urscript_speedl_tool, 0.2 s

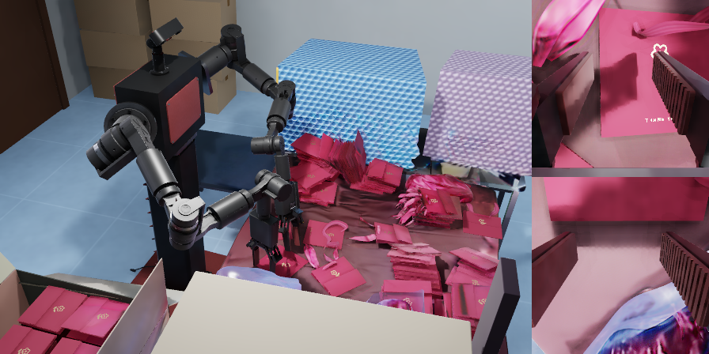R -6 1240 1275, 0 100 -1, 75 -1 -66, 63. L 93 1225 1372, 13 92 -37, -65 -20 -73, 47. Camera 1280, 0 56 83, 100 0 0

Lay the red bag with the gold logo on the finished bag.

speedl(in_tool([0.002, -0.003, 0.028, 0.00, 0.00, 0.00]), a=5) # right
rq_move(66) # right
speedl(in_tool([-0.007, -0.008, 0.035, 0.00, 0.00, 0.00]), a=5) # left
rq_move(111) # left
